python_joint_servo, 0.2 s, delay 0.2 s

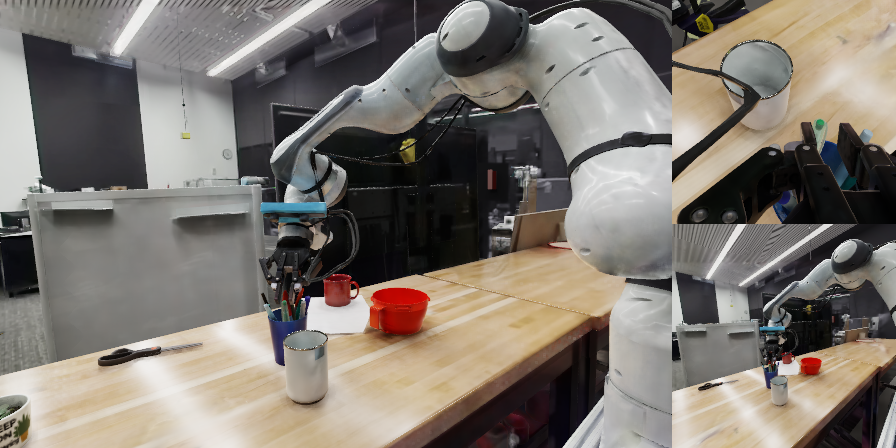R joints -18 28 28 -101 24 99 43, 510 199 140, -51 51 -69, 70 72 2, 24. Camera -39 506 337, 78 -62 -9, -63 -78 -3
arm.servo_j([-0.312, 0.489, 0.483, -1.768, 0.419, 1.720, 0.753])
arm.gripper.move(0.024)

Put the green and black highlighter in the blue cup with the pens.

arm.servo_j([-0.323, 0.459, 0.467, -1.659, 0.426, 1.576, 0.789])
